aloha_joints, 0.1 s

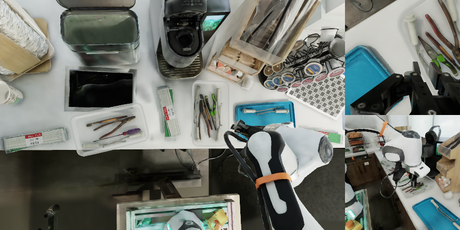R joints -7 -7 -21 -142 19 136 -9, 438 -180 110, 16 22 -96, 53 81 27, 21. Camera 447 205 891, 6 -16 -98, -2 -99 16
[-0.121, -0.126, -0.370, -2.470, 0.337, 2.373, -0.161, 0.24]

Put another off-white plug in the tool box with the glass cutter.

[-0.153, 0.003, -0.404, -2.345, 0.367, 2.371, -0.083, 0.24]
